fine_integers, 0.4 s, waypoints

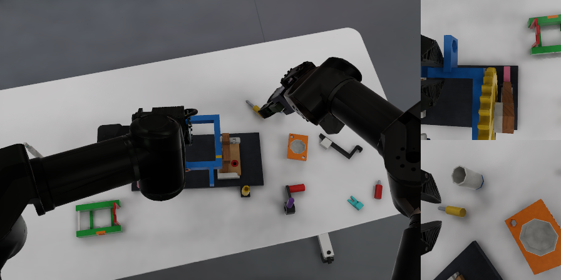R 618 -263 70, 29 25 -92, -65 76 0, 26. L 467 -1 153, 0 -1 -100, 99 -13 0, 14. Camera 149 -28 1099, 36 -7 -93, -18 -98 0
61784,-26311,6989,-9652,25905,1973,2554,46673,-90,15325,23548,20642,-133,1405

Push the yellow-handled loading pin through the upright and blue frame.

63554,-25159,1575,-7940,26584,1472,2410,46670,-112,15332,23551,20639,-136,36
